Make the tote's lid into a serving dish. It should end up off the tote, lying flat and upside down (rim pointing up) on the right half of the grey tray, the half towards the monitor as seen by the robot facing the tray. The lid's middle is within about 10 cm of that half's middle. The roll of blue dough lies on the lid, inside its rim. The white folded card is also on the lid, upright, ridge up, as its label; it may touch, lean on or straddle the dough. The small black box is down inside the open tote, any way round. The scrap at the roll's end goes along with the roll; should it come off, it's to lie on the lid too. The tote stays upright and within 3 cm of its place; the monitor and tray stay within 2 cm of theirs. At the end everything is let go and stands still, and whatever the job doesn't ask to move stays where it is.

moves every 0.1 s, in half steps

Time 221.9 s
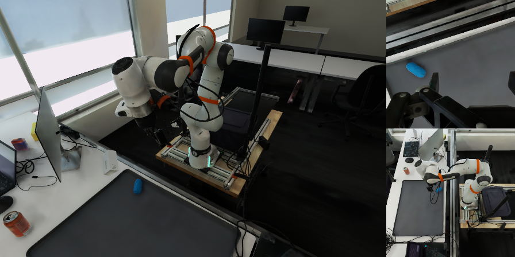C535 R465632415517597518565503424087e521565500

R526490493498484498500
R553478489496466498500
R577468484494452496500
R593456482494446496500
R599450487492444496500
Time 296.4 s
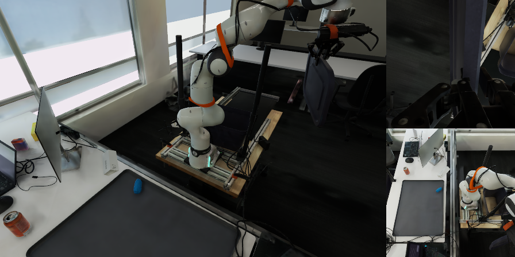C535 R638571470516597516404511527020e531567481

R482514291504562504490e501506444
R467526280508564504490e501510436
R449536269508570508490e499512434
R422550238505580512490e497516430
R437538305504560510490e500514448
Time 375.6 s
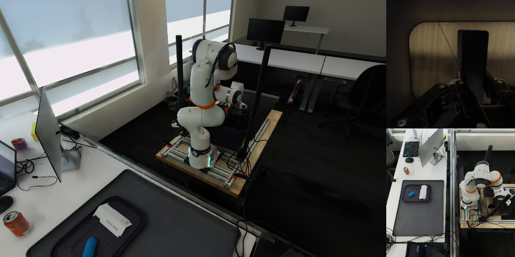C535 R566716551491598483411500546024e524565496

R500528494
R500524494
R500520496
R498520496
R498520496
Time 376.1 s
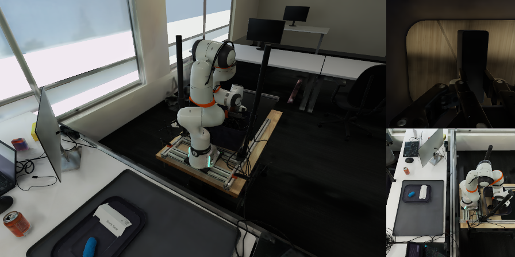C535 R566721551491598484411500546024e524566503

R498520494
R498520496
R496514496
R496508498498500500531
R496502498498500500531
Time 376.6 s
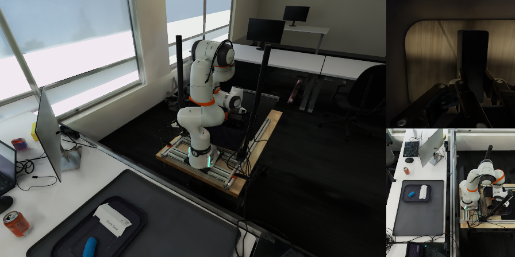C535 R566724550492598484411500546028e523567507

R496498500498500500531
R496498500500500500522
R494498500500500500513
R496498500
R496498498
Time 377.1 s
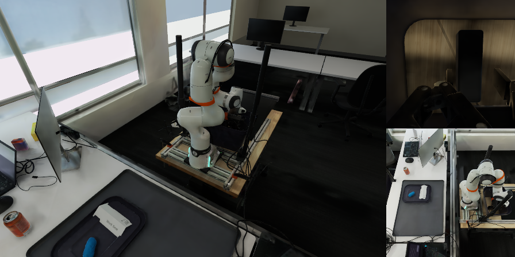C535 R566724551492598484411500545055e523567508

R498498498
R498498498
R496498498
R496498498
R496498498
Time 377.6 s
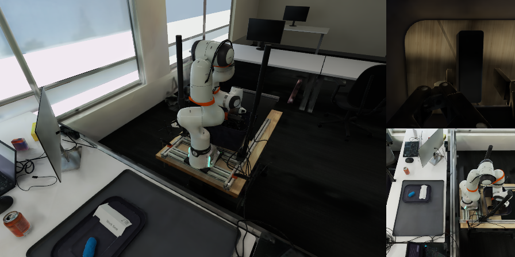C535 R566724550492598483411500546055e523567508

R496498498
hold
hold
hold
hold
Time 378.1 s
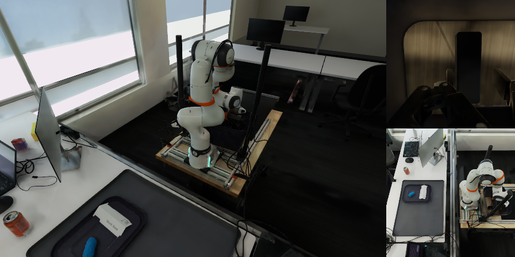C535 R565724550492598484411500546055e523567507

hold
hold
hold
hold
R506458506
R507418512
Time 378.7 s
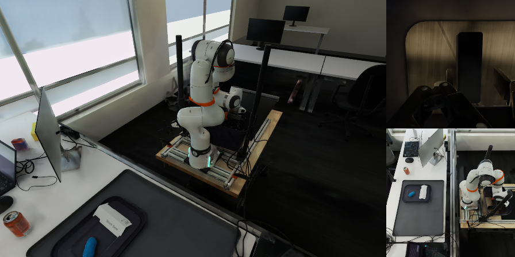C535 R566722550493598483411502545055e523566504

R509378520
R507354526
R509344524504504504500
R511342521
R511344521
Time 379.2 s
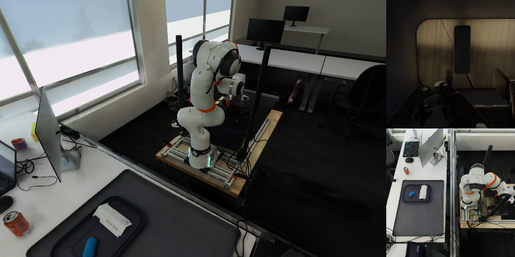C535 R568699554491598484411500546055e524565480

R511346521
R511350519
R511352519
R509394512
R504436506
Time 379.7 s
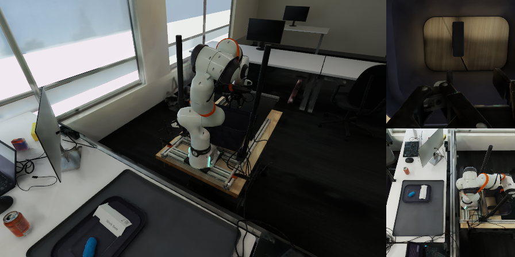C535 R570675558492599485411499546055e523567467

R500472502
R496490498
R496494500
R498494500
R498494502
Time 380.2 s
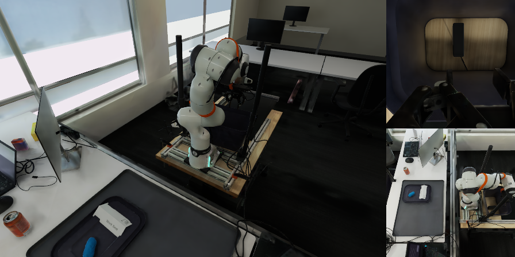C535 R570672557492598484411500546055e522568467

R500496504
R500500506
R500502504
hold
hold
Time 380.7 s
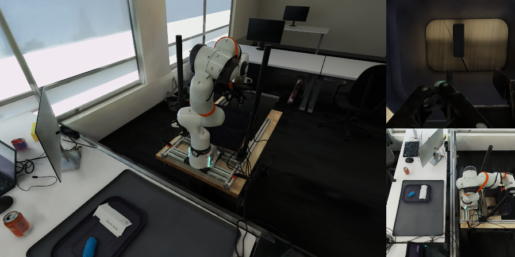C535 R570672558492598483412501547055e522567469

hold
hold
hold
hold
hold
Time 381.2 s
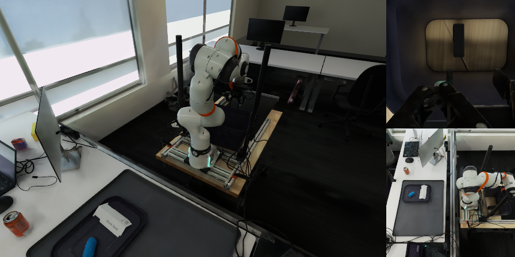C535 R570672558492598483412501547055e522567469

hold
hold
hold
hold
hold
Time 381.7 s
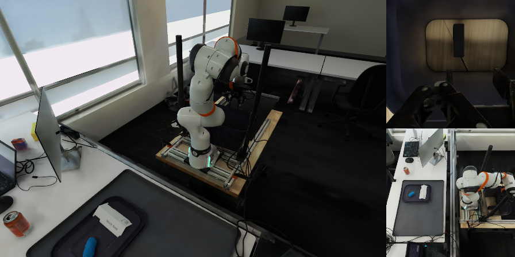C535 R570672558492598483411501546055e522567469

hold
hold
hold
hold
hold
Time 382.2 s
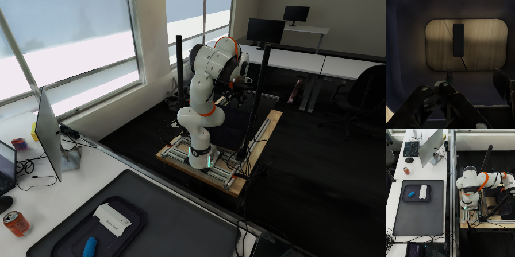C535 R570672558492598483411500546055e522567469

hold
hold
hold
hold
hold
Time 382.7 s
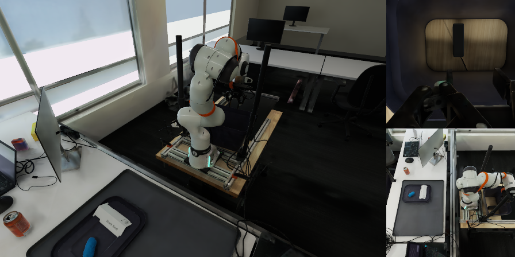C535 R570672558492598483411500546055e522567469

done
